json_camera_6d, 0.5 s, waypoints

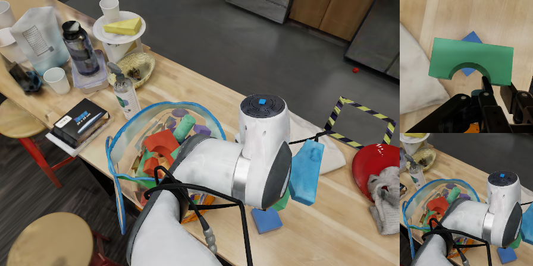R 172 164 683, 22 61 76, -39 77 -51, 18. Camera 882, 0 -55 -83
{"arm": {"position": [0.172, 0.164, 0.683], "rotation": [0.896, 0.183, -0.405, -0.386, 0.771, -0.507], "gripper": 0.018}}

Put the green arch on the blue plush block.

{"arm": {"position": [0.177, 0.236, 0.762], "rotation": [0.903, -0.219, -0.370, -0.032, 0.824, -0.565], "gripper": 0.000}}
